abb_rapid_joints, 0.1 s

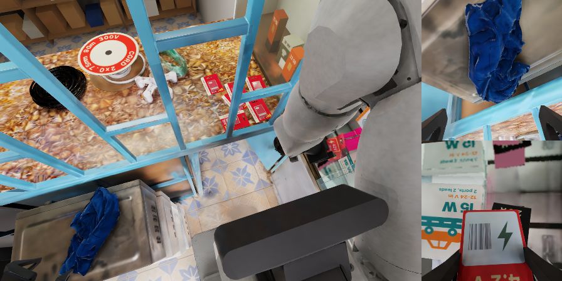R joints 38 -193 3 137 -96 -51 14, 298 -393 72, -18 -86 -47, 98 -21 0, 50. L joints 16 156 -69 -138 -105 9 -24, 209 513 103, 40 -14 -91, 59 80 13, 89. Camera 166 89 722, 40 -13 -91, -30 -95 0
T_ROB_R: MoveAbsJ [37.6,-193.1,3.2,136.8,-96.0,-51.0,13.9], vmax, fine, tool0;
T_ROB_R: g_MoveTo 50.2;
T_ROB_L: MoveAbsJ [16.4,156.1,-68.8,-137.7,-104.9,8.6,-23.6], vmax, fine, tool0;
T_ROB_L: g_MoveTo 88.9;

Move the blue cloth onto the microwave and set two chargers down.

T_ROB_R: MoveAbsJ [34.6,-193.3,1.4,139.1,-94.3,-49.7,13.0], vmax, fine, tool0;
T_ROB_R: g_MoveTo 45.8;
T_ROB_L: g_MoveTo 90.0;
